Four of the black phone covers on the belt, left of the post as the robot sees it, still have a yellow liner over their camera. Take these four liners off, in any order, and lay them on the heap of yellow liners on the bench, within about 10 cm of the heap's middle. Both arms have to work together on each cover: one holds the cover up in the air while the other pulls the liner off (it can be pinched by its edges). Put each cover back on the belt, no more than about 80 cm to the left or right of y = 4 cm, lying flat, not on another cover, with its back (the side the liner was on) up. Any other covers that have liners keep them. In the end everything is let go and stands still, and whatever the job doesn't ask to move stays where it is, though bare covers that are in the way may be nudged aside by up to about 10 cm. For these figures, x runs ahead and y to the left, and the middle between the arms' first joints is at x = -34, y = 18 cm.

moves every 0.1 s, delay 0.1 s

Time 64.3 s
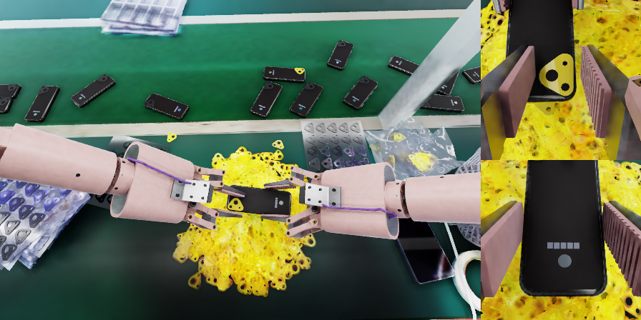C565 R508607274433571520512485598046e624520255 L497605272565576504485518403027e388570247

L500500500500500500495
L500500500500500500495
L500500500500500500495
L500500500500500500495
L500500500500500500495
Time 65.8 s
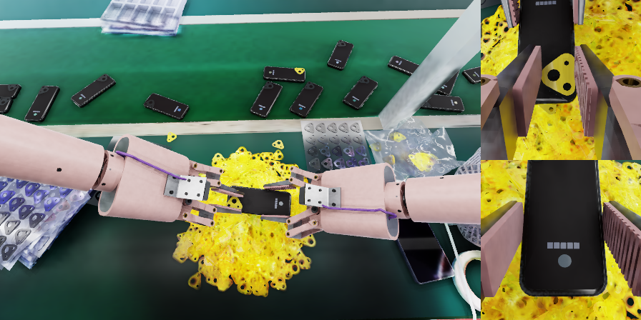C565 R508607274433571520512485598046e623521256 L496600271564576505485519403020e389568248

hold
R499501505e499502501
R495504519502502500490e493506506
R488506537504506499490e484512513
R481506554506509498490e475519519
R475504568507512499490e467524522
R470500579506516501490e460527522
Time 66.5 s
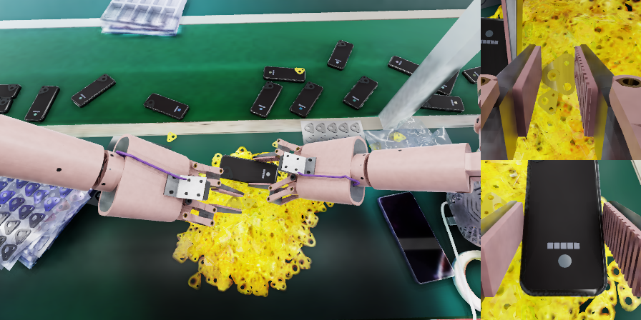C565 R502610294437571532523478595046e615527261 L496600271564576505485519403020e389568248

R467495583505521504490e453530521
R468491583504525506490e447531517
R472490578502528507490e442532513
R478493569499532509490e438530507
R485500554496533510490e437528502
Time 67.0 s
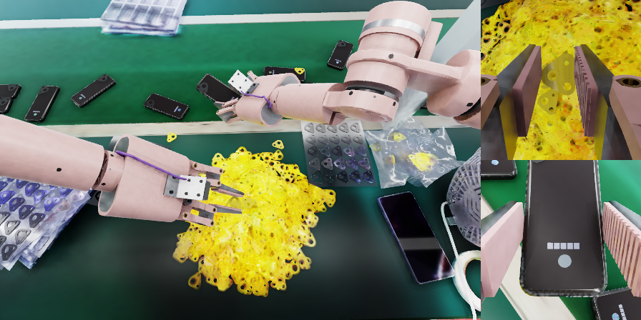C565 R487606338454563563566477572046e589542269 L496600271564576505485519403020e389568248

R493508538494533510490e439524496
R500516522492532509490e443520491
R502522506491529508490e448516488
R504525495491526506490e455512487
R504525488492521504490e463508488
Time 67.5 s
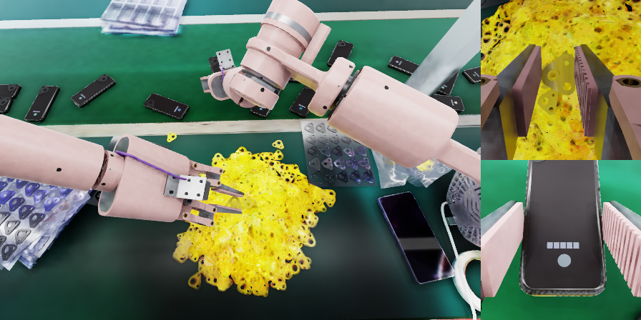C565 R488615353489568572598497518046e559553265 L496600271564576505485519403020e389568248

R503520486494515502490e474505490
R502512490496508501490e485503494
R499504495498503501490e495502497
hold
hold
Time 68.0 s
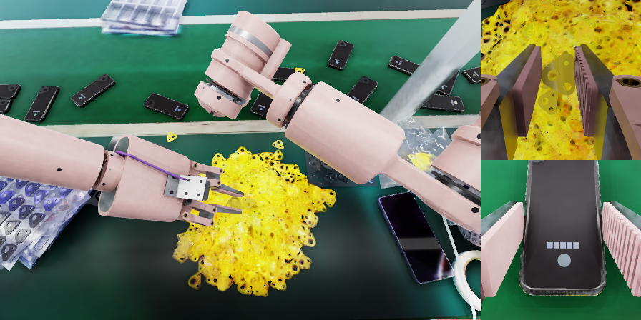C565 R489620349497573568600501503046e549555262 L496600271564576505485519403020e389568248

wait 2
R500502500 L500506500
R500503500 L500512500
R501504500 L499515500
R500504500 L499515500
R500503500 L500512500
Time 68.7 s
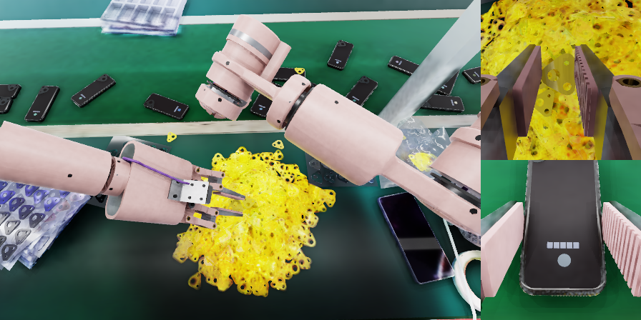C565 R489622348498573568600500503046e549556261 L497603271565576504485518403020e389570247

R500503500 L500511499
R500504500 L500513500
R500504500 L499515500
R500504500 L499514500e499508491
R500503500 L500512500e500508491
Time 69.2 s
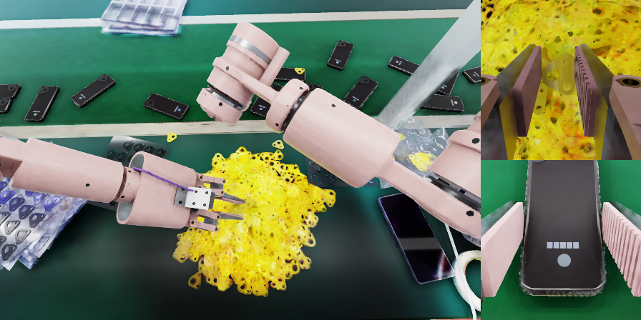C565 R489624349498573568600500503046e548556261 L496610271564576505485518403020e387573245

R500503500 L501510499
R500504500 L500509499
R500503499 L500509499
L500509500
L499506500
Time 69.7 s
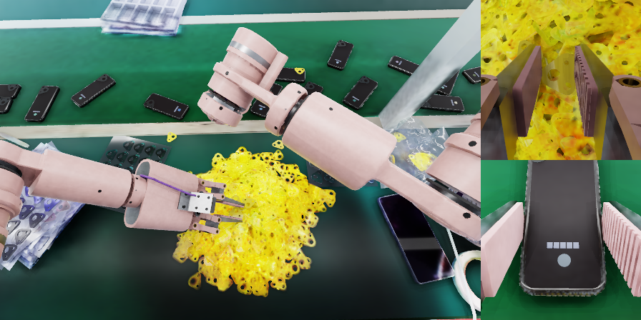C565 R489625348498573568600500503046e548557261 L496615271565576504485518403020e387575242

R500500500500500500517 L499502500500500500514
R500500500500500500517 L500500500500500500513
R500500500500500500514 L500500500500500500509
hold
hold
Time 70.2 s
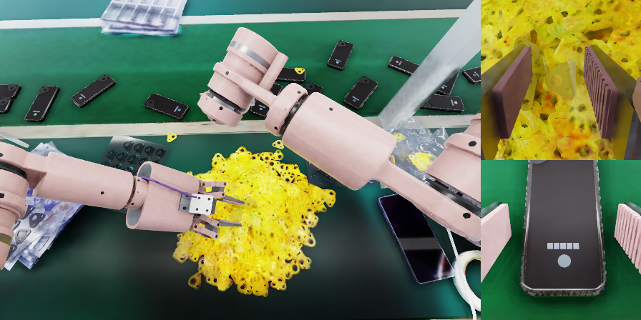C565 R489625348498573568600500503061e548556261 L496616270565576504485518403032e387575242

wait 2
R500494500 L500494500
R500488500 L500488500
R499486501 L501486501
R500486501 L501486501
R500487500 L500486500
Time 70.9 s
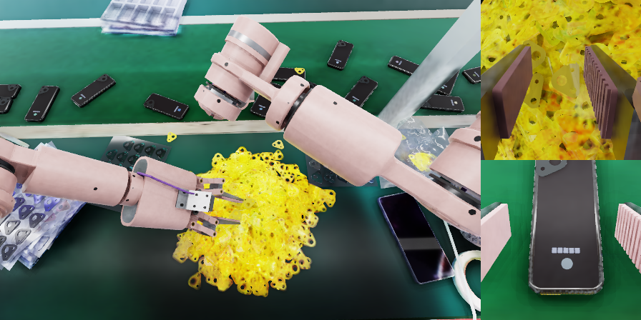C565 R489620348498573568600500503061e549555262 L496612271564577505485518403032e387574243

R500492501 L500492500
R500497501 L501498500
hold
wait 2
R502500503501499500500e504501500
R506500512504497501500e512502502
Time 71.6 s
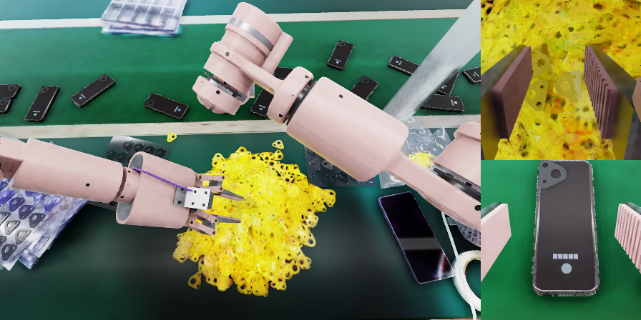C565 R489618349497573568600500503061e550555262 L496610271564577505485519403032e388573244

R512499523507495501500e522503505
R521500530509494501500e531503505
R525499532510492502500e540502505
R530500530510490501500e546501504
R532499525510489501500e549499502
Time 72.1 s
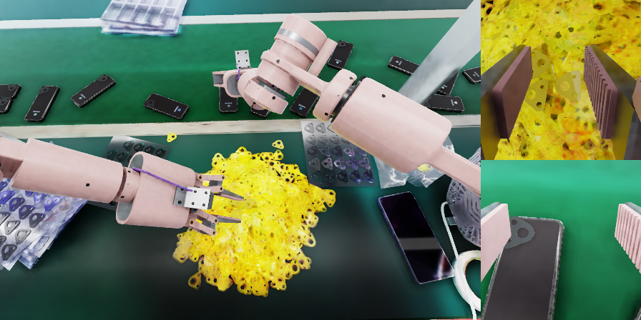C565 R496617363486561578599503516061e565556265 L496610271564576505485518403032e388573244

R533499518510489501500e549497499
R533501510508489500500e547495497
R530501504506489500500e542494495
R526500500505491500500e536494494
R521501497503494500500e526494495
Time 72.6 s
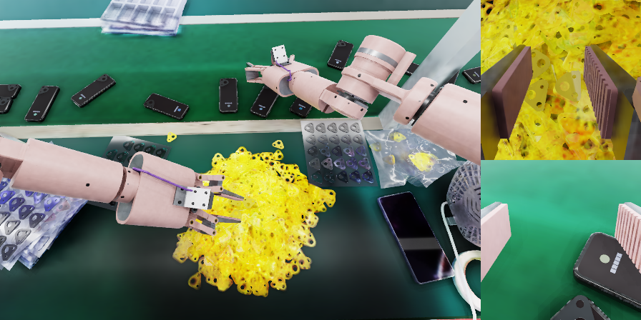C565 R511616370467548581593501537061e587554265 L496610271564576505485518403032e388573244

R512501497502496500500e516496497
R505501499e506498499
hold
hold
hold
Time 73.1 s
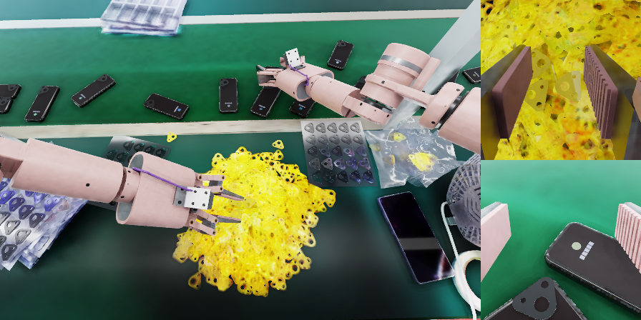C565 R515616369463546581591500541061e594553264 L496610271564576505485518403032e388573244

hold
R495501498500500500460
R489502496500500500460
R486502495500500500460
R491501496500500500469
R490502496500500500483
